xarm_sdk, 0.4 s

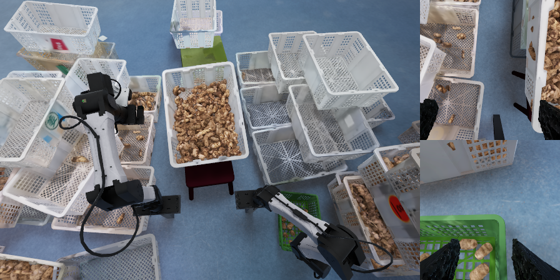R -227 -511 152, -2 -73 -68, -97 16 -15, 51. L 271 274 607, 44 0 -90, -1 -100 -1, 94. Camera -170 -18 1214, 47 -1 -88, -6 -100 -2
right.set_servo_cartesian([-226.7, -511.3, 152.2, -167.5, -45.9, -108.6])
right.set_gripper_position(459)
left.set_servo_cartesian([271.3, 273.7, 607.0, -179.6, -25.9, -0.6])
left.set_gripper_position(850)

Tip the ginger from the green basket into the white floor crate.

right.set_servo_cartesian([-242.1, -520.8, 154.3, -165.9, -50.9, -110.5])
right.set_gripper_position(453)
